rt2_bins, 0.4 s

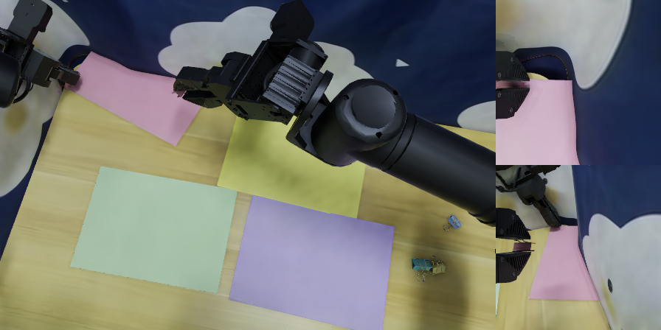R 463 194 205, 21 70 -68, -20 -65 -73, 17. L 535 506 24, 37 3 -93, -30 -94 -15, 9. Camera 174 33 793, 29 6 -96, 19 -98 0

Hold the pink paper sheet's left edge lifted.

0 128 128 128 128 128 128 221 112 119 157 116 132 129 255
